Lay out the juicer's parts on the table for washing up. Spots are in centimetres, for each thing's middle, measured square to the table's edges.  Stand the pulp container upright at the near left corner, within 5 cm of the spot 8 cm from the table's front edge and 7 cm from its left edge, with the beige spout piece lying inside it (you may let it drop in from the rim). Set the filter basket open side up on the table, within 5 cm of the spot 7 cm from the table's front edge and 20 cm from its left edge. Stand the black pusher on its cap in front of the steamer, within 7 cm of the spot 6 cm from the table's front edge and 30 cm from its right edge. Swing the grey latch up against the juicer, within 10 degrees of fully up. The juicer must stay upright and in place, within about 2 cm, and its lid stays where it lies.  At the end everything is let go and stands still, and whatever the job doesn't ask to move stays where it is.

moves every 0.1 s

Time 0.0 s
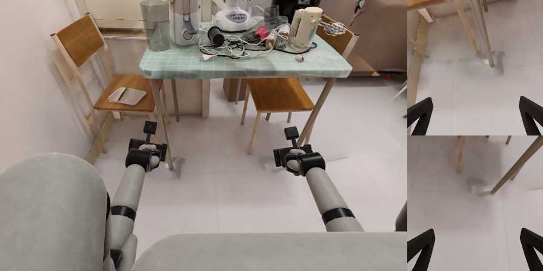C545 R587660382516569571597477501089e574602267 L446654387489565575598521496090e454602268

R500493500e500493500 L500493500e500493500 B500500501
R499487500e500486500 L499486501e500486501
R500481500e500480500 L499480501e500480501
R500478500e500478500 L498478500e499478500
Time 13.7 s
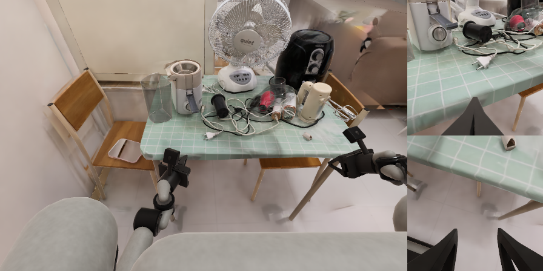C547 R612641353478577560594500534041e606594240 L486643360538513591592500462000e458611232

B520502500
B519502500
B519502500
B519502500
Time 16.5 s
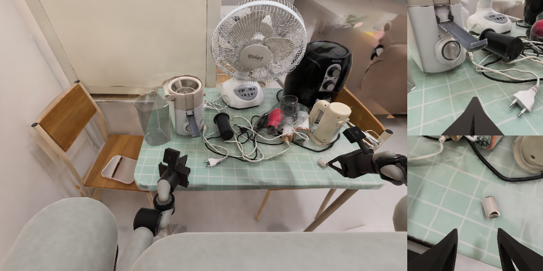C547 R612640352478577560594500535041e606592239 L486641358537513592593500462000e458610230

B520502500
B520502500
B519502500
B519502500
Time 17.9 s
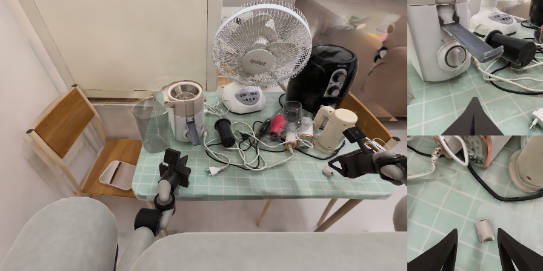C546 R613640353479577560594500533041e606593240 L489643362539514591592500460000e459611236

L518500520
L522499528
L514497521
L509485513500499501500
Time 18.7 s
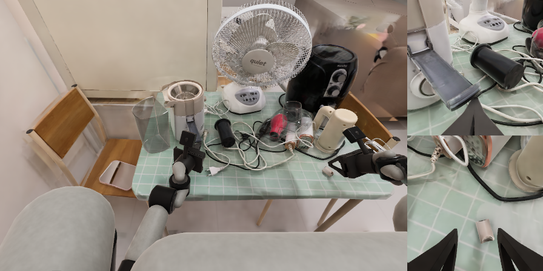C546 R613640353479577560594500533041e606593240 L501635370542519589590499457000e461611243

L494455509495500503500
L490454518495500504500
L486453524495500505500
L500500500500500500500 B500500500
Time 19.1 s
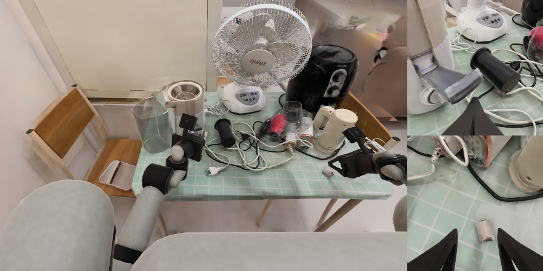C546 R613640353479577560594500533041e606593240 L499622374543529586590499456000e458610247

L500500500500500500500
L506521488493501500500
L497506498496499501500
L497493503
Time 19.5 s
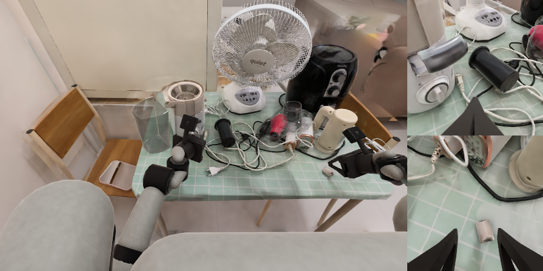C546 R613640353479577560594500533041e606593240 L501626371543533584589497455000e458610247

L498495502
L497496502
L497496502
L498496501
L499497501
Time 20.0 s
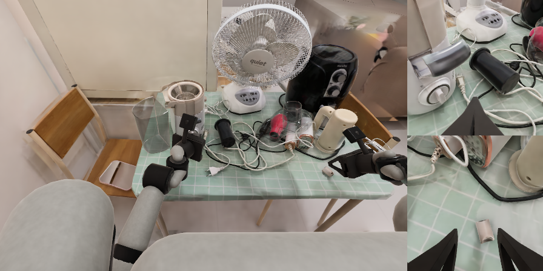C546 R613640353479577560594500533041e606593240 L501626372543532584589497455000e458610247

L499498500
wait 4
L499497502502500500500
L497495504504499499500
L494491507508498498500
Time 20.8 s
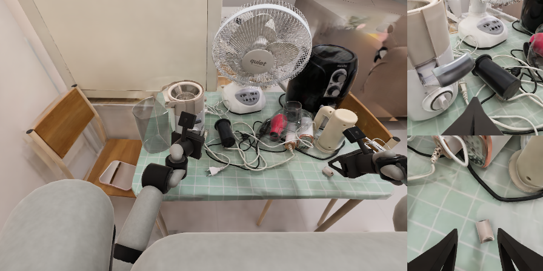C546 R613640353479577560594500533041e606593240 L500622373543527586590498456000e458610247

L493491509510497498500
L493489510507498499500
L493488510503498500500
L493484512499499501500
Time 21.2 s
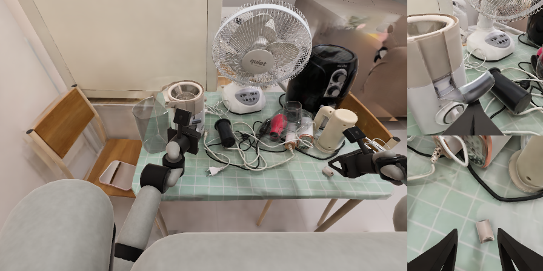C546 R613640353479577560594500533041e606593240 L497619376541519589591500458000e459610248

L495482513496500502500
L495479514494501503500
L496480514493501504500
L497482515492502505500
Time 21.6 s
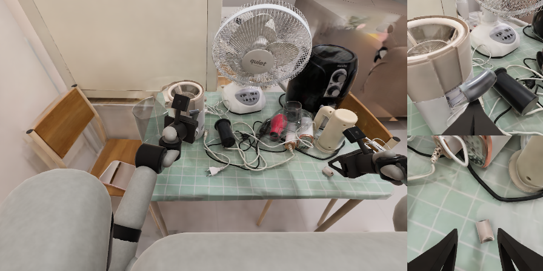C546 R613640353479577560594500533041e606593240 L494614381539530587591501458000e457608255

L497484515491502505500
L497484516491502504500
L497486516491502504500
L498491513493502503500
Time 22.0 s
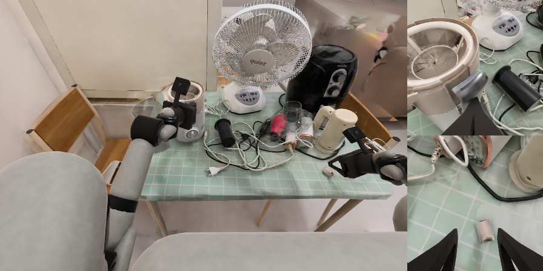C546 R613640353479577560594500533041e606593240 L492609387539545581590502456000e454603268

L499493510496502502500
L500496507496501501500
L500497507496501501500
L501497505
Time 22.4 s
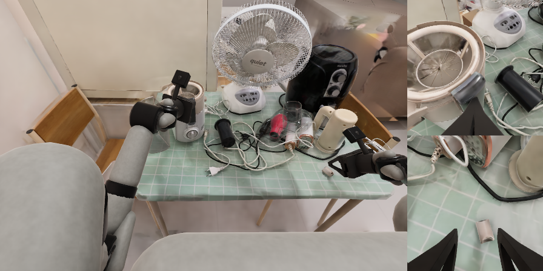C546 R613640353479577560594500533041e606593240 L492607390538549578589502455000e453600273

L501497504498501501500
L501499504496501501500
L501499503497501500500
L503499502
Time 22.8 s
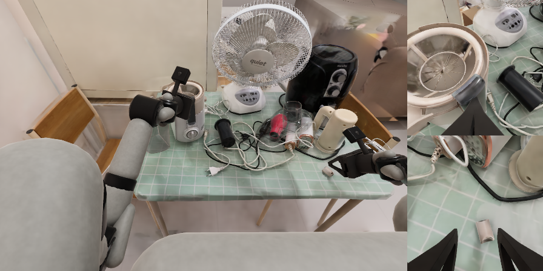C546 R613640353479577560594500533041e606593240 L491606391538552577589502455000e453599276

L502501500
L502501500
L502501500
L502501500
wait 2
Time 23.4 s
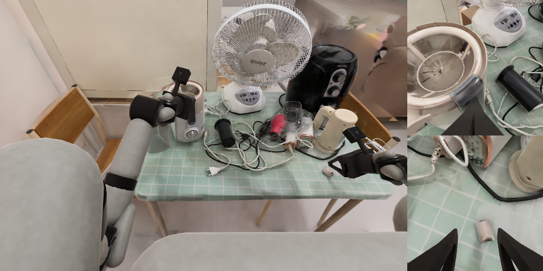C546 R613640353479577560594500533041e606593240 L492607391539552576589501454000e453599276

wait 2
L498496495
L497493490
L490486489496496498514
L483486490491492496507
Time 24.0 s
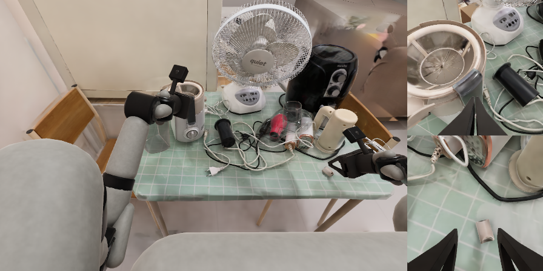C546 R613640353479577560594500533041e606593240 L489604388538555574590496457005e454599277

L478483500489489494510
L479481508489488493500
L478485521490489494512
L480494527491491495509
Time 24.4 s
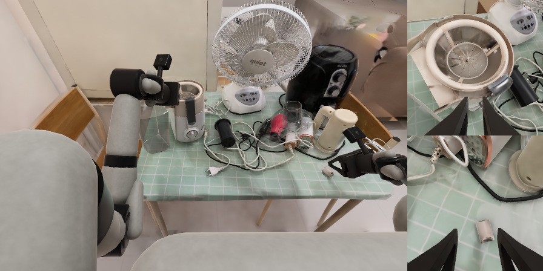C546 R613640353479577560594500533041e606593240 L480600392533564570594482472017e460595285

L481498528492492496505
L480497528492492496510
L479498530492492496509
L477497531492492496505e499462529
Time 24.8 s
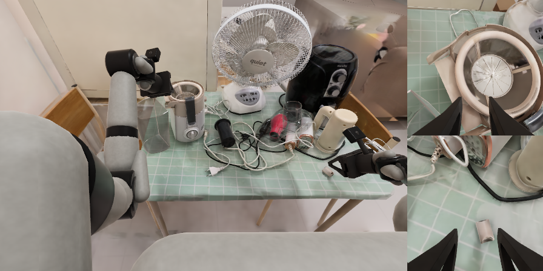C546 R613640353479577560594500533041e606593240 L473601402530569565595474484027e462586296

L486495520496495499500e496474517
L493501521498496500505
L495512526497495499505
L497513517496497499500
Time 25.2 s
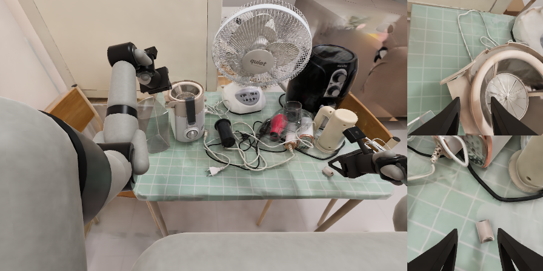C546 R613640353479577560594500533041e606593240 L470606412529573561595469493032e463575304

L502508510
L506509510
L506515505
L506514500
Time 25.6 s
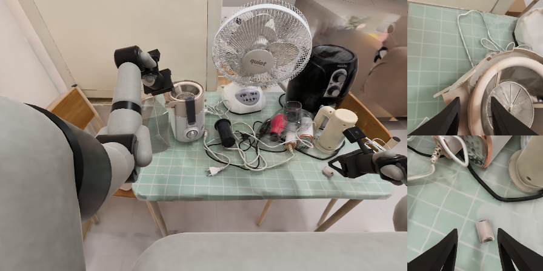C546 R613640353479577560594500533041e606593240 L471608415529573562595468493032e465572305

L502506500500500502468
L500504499500500502468
L499503499500500502483
L498503499500499501489
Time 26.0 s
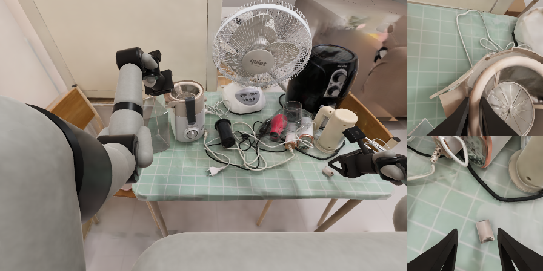C546 R613640353479577560594500533041e606593240 L472609416529573563595469493012e465572305

L498504498500499501489
L499504498499500501489
L499500500
L498494502
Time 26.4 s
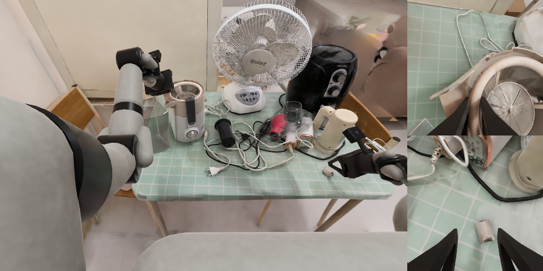C546 R613640353479577560594500533041e606593240 L472609416529572563595469493012e465572305

L497490505
L496486508
L496479508
L496471508
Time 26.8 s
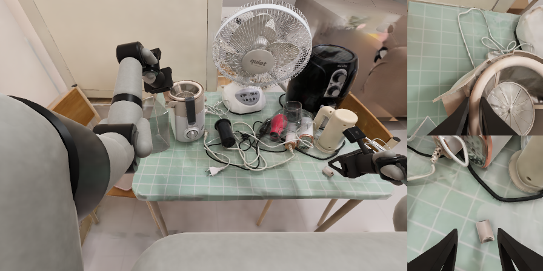C546 R613640353479577560594500533041e606593240 L471608416528575560595470494012e465568307

L498458505
L498447503503499500490
L500452502503500500490
L502466501
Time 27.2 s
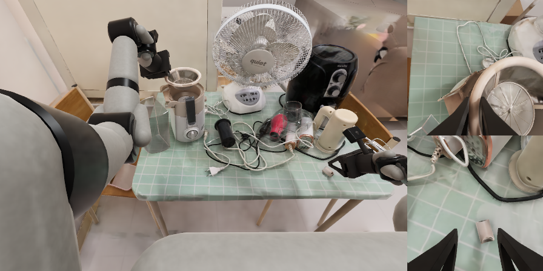C546 R613640353479577560594500533041e606593240 L471593417528574561595470493012e465563309

L501483500
L499489501
L499492501
L500493501
L499492501
L499493501
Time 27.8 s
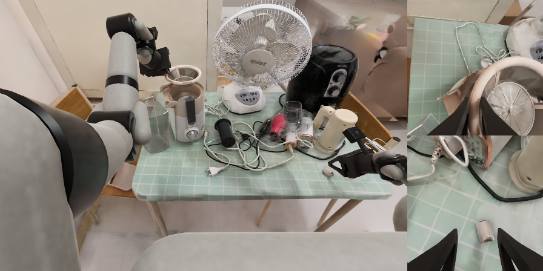C546 R613640353479577560594500533041e606593240 L471591417528574561595470493012e465562309

L500493501
L500494501
L500496500
L500498500
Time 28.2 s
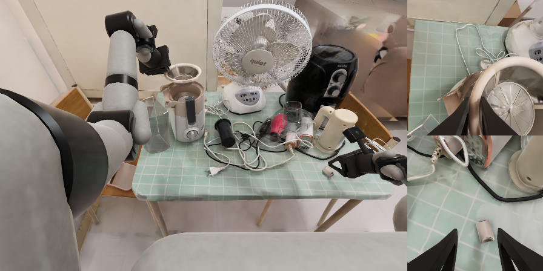C546 R613640353479577560594500533041e606593240 L471590417528574562595470493012e465562309

hold
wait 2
L501499494502501499490
L502499488503503498490
L503503475504506497490
